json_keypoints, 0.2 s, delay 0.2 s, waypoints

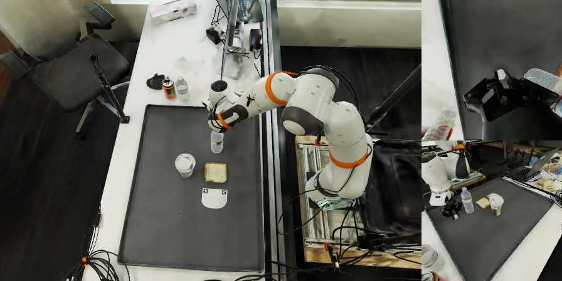R 485 -300 29, -2 2 -100, -8 100 2, 26. Camera 473 392 1272, 3 -45 -89, -100 -6 -1
{"arm": {"points": [487.3, -302.4, 148.8, 486.4, -323.2, 28.4, 482.7, -277.3, 29.3]}}

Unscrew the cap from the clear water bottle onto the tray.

{"arm": {"points": [491.2, -305.1, 139.4, 493.0, -337.7, 19.5, 487.5, -273.2, 19.3]}}
